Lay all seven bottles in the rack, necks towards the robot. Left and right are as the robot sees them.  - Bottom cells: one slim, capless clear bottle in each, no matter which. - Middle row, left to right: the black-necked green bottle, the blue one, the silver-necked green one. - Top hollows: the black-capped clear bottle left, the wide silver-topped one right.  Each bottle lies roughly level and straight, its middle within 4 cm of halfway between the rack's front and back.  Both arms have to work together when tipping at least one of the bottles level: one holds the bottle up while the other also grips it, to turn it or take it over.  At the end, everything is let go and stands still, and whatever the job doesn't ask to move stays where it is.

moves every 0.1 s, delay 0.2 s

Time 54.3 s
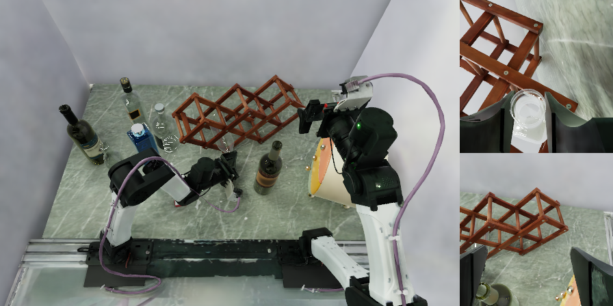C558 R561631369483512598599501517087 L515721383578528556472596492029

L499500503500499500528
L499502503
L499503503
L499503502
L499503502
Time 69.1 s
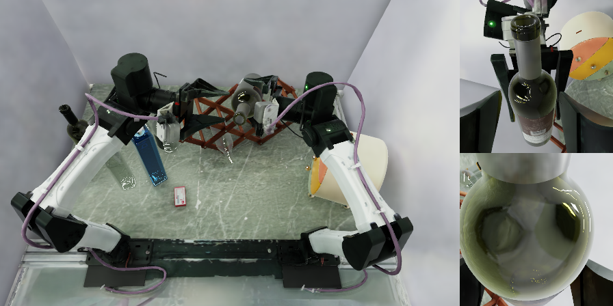C558 R513636379406510533507412548075 L502621355597500478489588455060

R501498501
hold
hold
hold
hold
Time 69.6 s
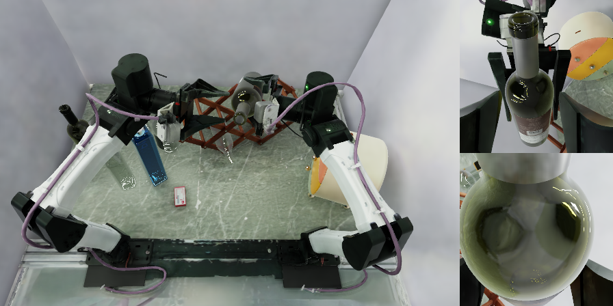C558 R513635380406509533508412546075 L502621355597500478489588454060

hold
L509498501500497500500
L519497502499495501500
L528497499498496501500
L532496498498496501500
L529497501497497501500
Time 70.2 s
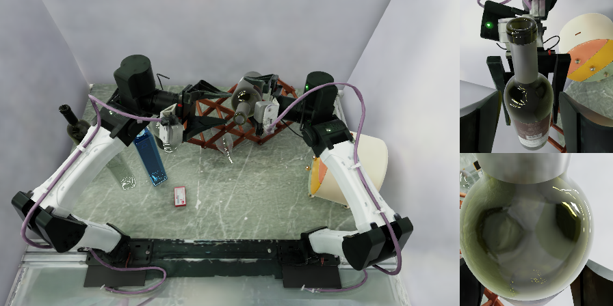C558 R513635380406509533508412546075 L506621353597500477489589455060

L526496501498497501500
L520495501499497500500
L517494499500498500500
L510494501
L507494503
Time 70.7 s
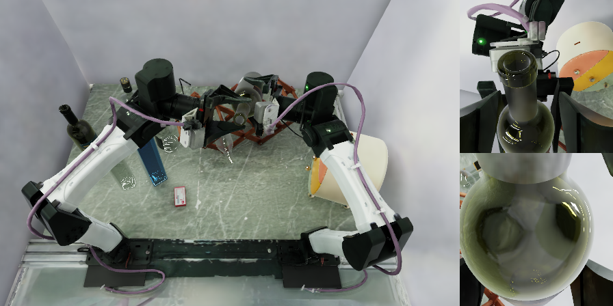C558 R513635380406509533508412546075 L515622350597501476487587453060

L504495505
L503496505
L503496504
L503496504
L503497503500498500460
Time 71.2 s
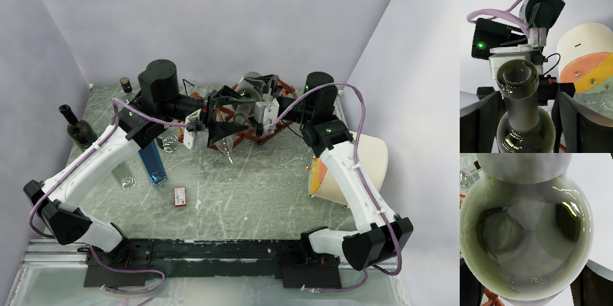C558 R513635380406509533508412546075 L516621350597501476488588454060

L502499502499499501460
L501501501499499501460
L500501501499500501473
L500502500500499500473
L500502500500499500473
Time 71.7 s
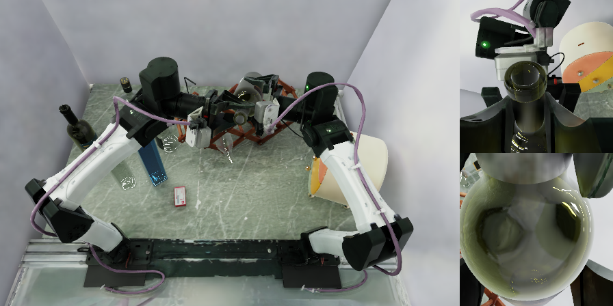C558 R514635380406509533508412546075 L517620351597501477488588453027

L500502500
hold
hold
hold
hold
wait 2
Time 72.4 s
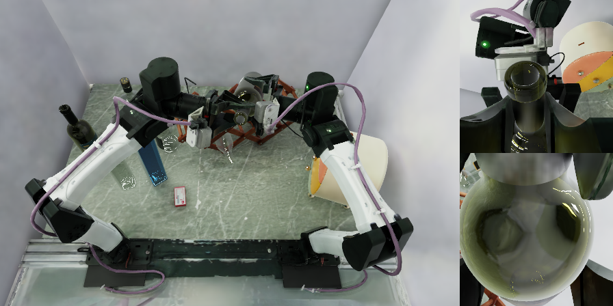C558 R514635380406509533508412546075 L517620351598501478489588453027

hold
hold
hold
hold
R500499502505500499490 L498495499508500497490
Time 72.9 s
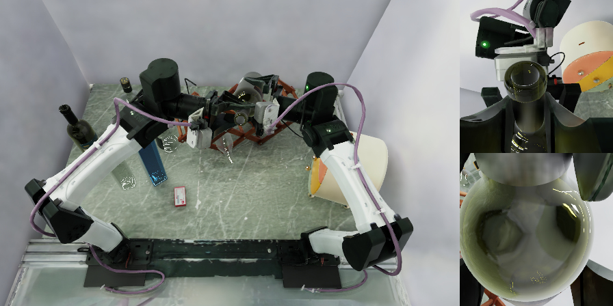C558 R514635380406509533508412546075 L517620351598501478489588454027

R500498504510500498490 L498489498518500493490
R501504505510501495490 L496480495528499488490
R501510506508501494490 L495470492535499484490
R502520505503501493490 L492457489541498479490
R502530505497501492490 L490444486547498475490
R502540503490501492490 L487433483549498473490
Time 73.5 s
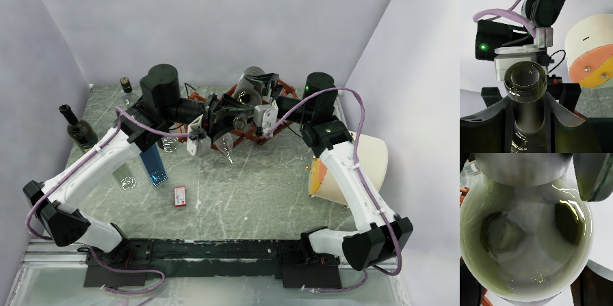C558 R514634381407508535504406533074 L517623350598500479493594467027

R501548502484501492490 L483421480551498470490
R500538500486500494514 L481416478550498469490
R498527500488499497513 L479411477549498468490
R497529500487498497513 L478410478548498469490
R497530500485498498500 L476413478544498471490
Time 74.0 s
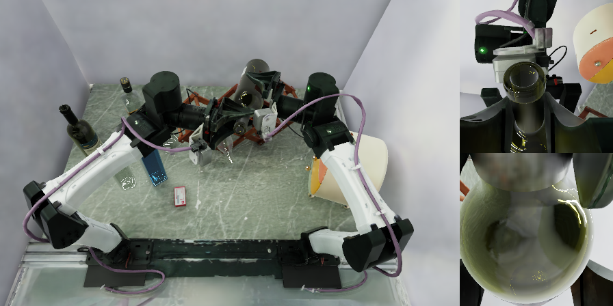C558 R515632382407507537502403523086 L518623351598498479497598480027

R497534500483498497500 L477415477542498472490
R497536499482498497500 L477416476541499472490
R497537499481498497500 L477417477541498473490
R497537499481498497500 L476417478541498473490
R497519499489498499500 L477417477541498473490
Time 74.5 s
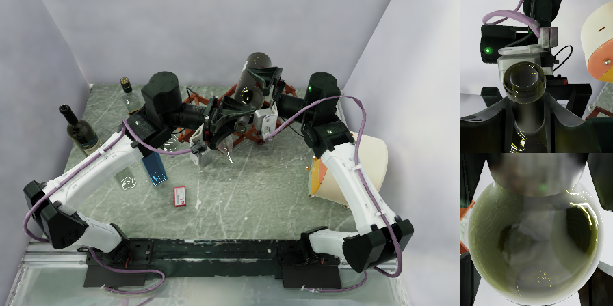C558 R515631382407506537502402521087 L518622351598498479498598482027

R496501498498497501500 L477417476541499473490
R496500498499497501500 L477417477541498473490
R497502498498498501500 L476417478541498473490
R510510486495494500500 L477418477539498473490
R523517472492489498500 L477419476538499474490
R540518464490488499500 L477417478539497473490
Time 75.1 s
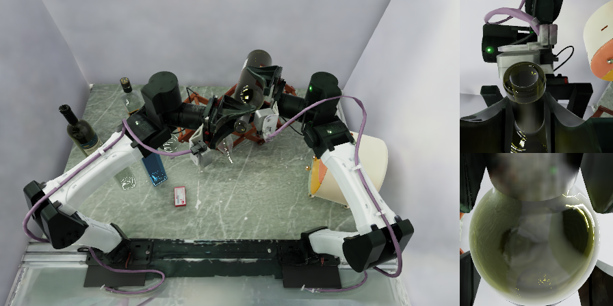C558 R515629381406503535503402519087 L518622351598497479499599484027

R550517460488490499500 L475414482539495472490
R559514471483498503500 L477415482539492470490
R564511482478505506500 L479418480539491469490
R558518501471509510500 L485429472536490469490
R548524514464510514500 L490440466532491470490
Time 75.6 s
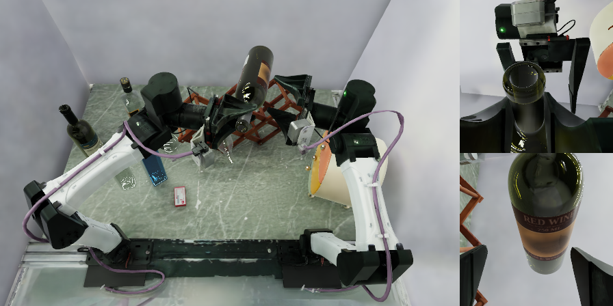C558 R540629373407503537507404525087 L519619351598493483505599490027

R535527521460511517500 L496450461529492471490
R530529525458513519500 L497453462526491471490
R529528525459515519500 L499456468525489470490
R528528524460516520500 L501456472523488470490
R529530525460517520500 L501454474523488469490
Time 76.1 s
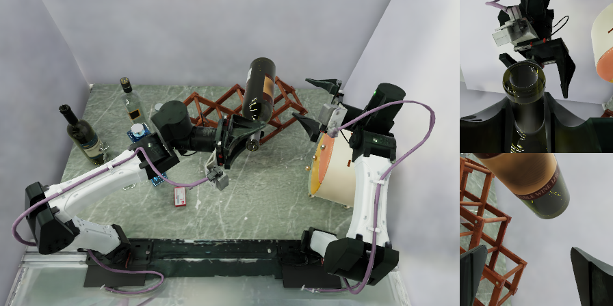C558 R553635379412503548528423557087 L528633341599492489507599489027

R529531527459517521500 L502452475523488468490
R529531528460518522500 L508458479522489469490
R528529527461518522500 L515469483520490472490
R527523526464518522500 L523481491517490477490
R527520526466519522500 L527490497515491481490
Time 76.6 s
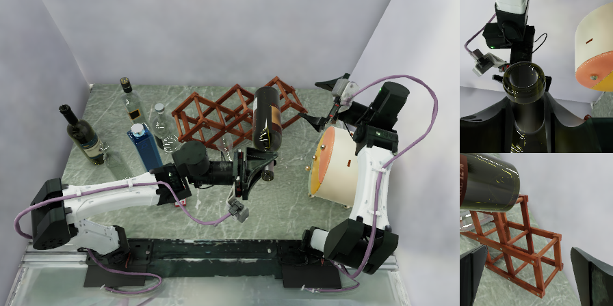C558 R561644387419506559551458575087 L536646332599490495510599490027

R528519527467519522500 L533493506516491483490
R528517527468519522500 L538493514517492484490
R527518526468519523500 L544499524518492486490
R527522525467520524500 L549501531519492489490
R525525524466520524500 L549489531520494488490
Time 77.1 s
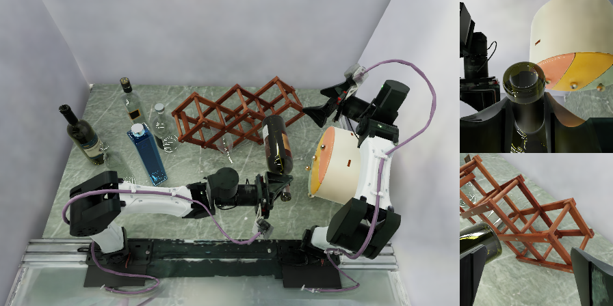C558 R570653396429513570571509570087 L553683334599510504491598484027

R525527524465520524500 L547476531521496486490
R524526523467519523500 L539458525521499483490
R522527521468518522500 L535449520521500482490
R519525518473515519500 L525437516520501481490
R516521517478512515500 L518430513520501480490
